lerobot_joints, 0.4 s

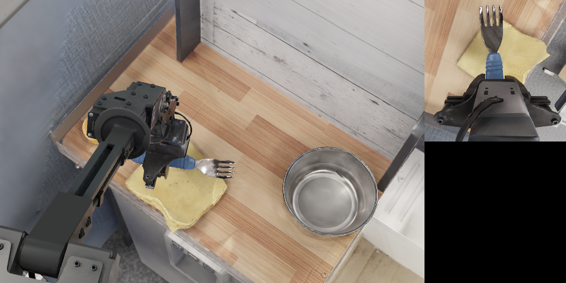R joints 24 -4 37 1 54 86, 229 92 74, 1 0 -100, -90 -43 -1, 25. Camera 6 -155 839, 33 25 -91, 60 -80 0
{"j1.pos": 24.3, "j2.pos": -3.6, "j3.pos": 36.8, "j4.pos": 0.9, "j5.pos": 54.2, "j6.pos": 85.8, "grip.pos": 48}

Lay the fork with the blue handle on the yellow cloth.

{"j1.pos": 24.0, "j2.pos": -1.8, "j3.pos": 38.6, "j4.pos": 0.4, "j5.pos": 50.7, "j6.pos": 90.8, "grip.pos": 14}
